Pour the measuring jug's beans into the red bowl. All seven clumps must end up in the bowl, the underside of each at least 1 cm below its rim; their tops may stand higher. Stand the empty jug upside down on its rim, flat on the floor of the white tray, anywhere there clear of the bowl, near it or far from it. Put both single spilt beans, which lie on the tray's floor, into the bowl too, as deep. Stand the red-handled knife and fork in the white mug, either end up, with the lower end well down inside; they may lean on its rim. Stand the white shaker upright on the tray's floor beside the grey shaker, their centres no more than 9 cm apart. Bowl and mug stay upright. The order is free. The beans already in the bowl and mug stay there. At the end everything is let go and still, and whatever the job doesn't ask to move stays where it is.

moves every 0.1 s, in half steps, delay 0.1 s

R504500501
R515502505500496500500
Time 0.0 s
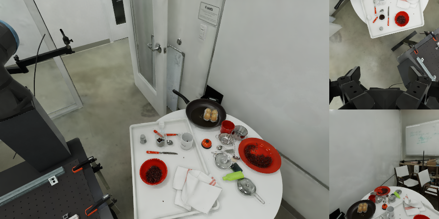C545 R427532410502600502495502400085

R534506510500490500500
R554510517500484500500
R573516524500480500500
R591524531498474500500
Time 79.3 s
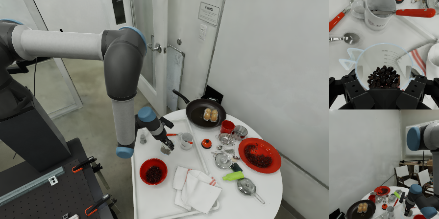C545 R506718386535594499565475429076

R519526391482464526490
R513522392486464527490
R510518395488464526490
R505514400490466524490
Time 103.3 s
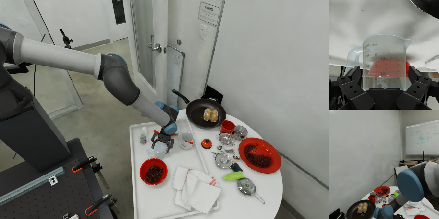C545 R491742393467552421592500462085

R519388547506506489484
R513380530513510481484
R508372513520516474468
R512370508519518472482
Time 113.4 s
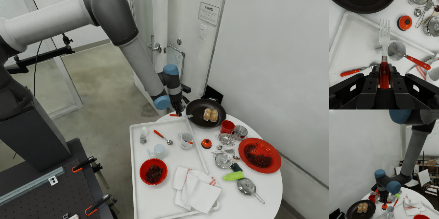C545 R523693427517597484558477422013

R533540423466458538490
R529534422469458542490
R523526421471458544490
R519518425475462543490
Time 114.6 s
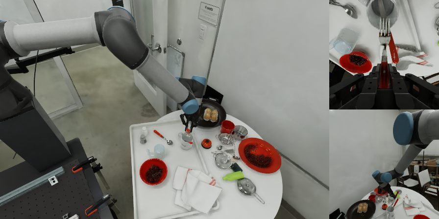C545 R534697401485586451596500471013

R491512497
R491512497
R493508497
R496504499
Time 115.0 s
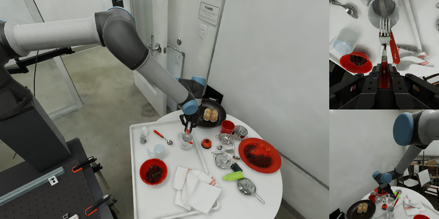C545 R534698400485586451596500471013

hold
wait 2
R501512504
R504524509
R504530513
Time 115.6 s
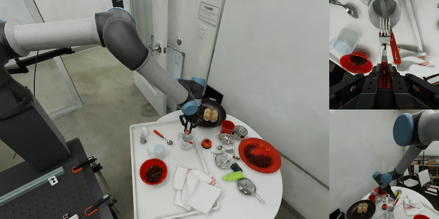C545 R533700401484586451596500471013

R504530513
R503530516
R505530515
R505526515
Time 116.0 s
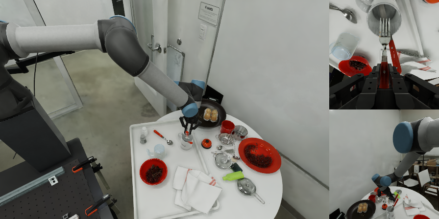C545 R534705403484585450596500471013

R505526515
R505528515
R505530515
R505528515
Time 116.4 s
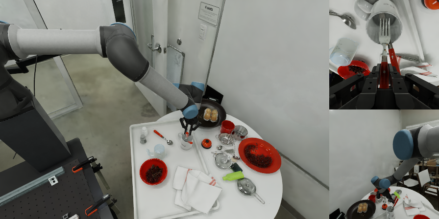C545 R535711405484585450596500471013

R503528518
R503528518
R505528515
R504516509502502500522
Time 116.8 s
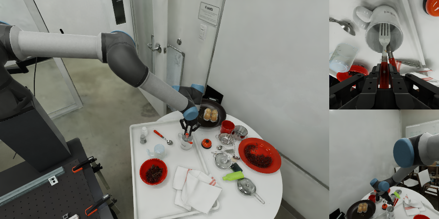C545 R535716407484585450596500471013

R501506506502502500522
R499498504500500500522
R505496503500500498513
R505496503
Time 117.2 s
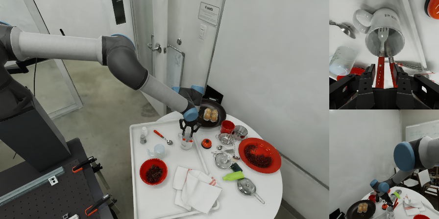C545 R535718408484586451595501470034

R503496504
R500496502
R502496502
R504496501
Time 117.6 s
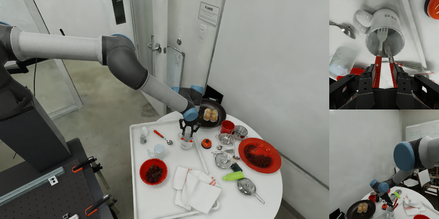C545 R535718408484586451595500470034

R504496501
hold
R505460515
R507420529504500499500
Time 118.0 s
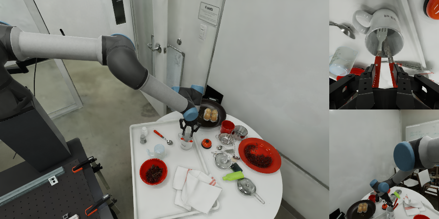C545 R536717408484586451595500470034

R486398525515500495518
R463404511529500491518
R445412498536500487534
R446414493536500487522
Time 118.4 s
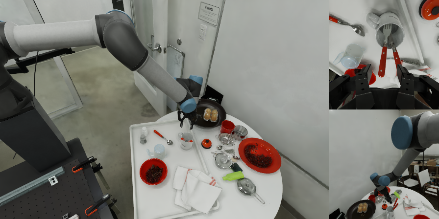C545 R531701412487591461595500470049

R445418489537500489533
R445418489537500489522
R466448494525500493517
R487476496509500496506
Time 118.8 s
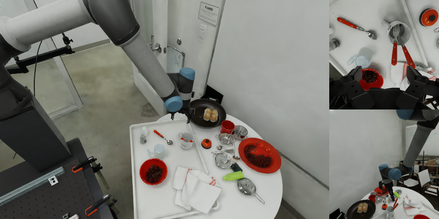C545 R521687410494598482595500470082

R504500497
hold
hold
hold
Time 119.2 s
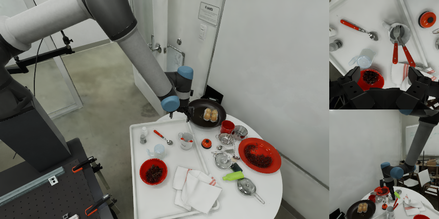C545 R521685410495599484595500470085

hold
hold
hold
hold
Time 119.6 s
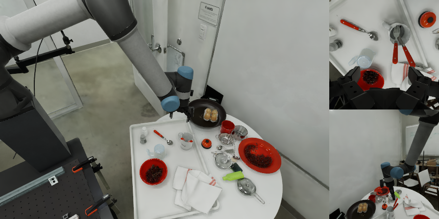C545 R521685410495599484595500470085

hold
hold
hold
hold
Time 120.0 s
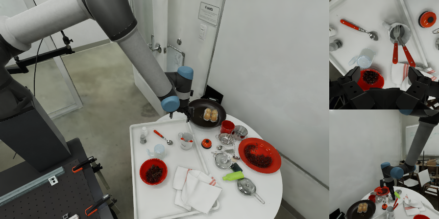C545 R521685410495599484595500470085

hold
hold
hold
hold
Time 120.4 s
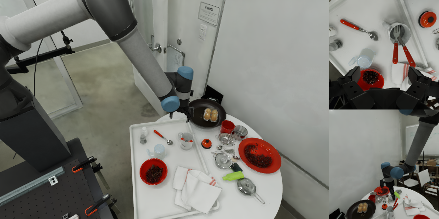C545 R521685410495599484595500470085

done
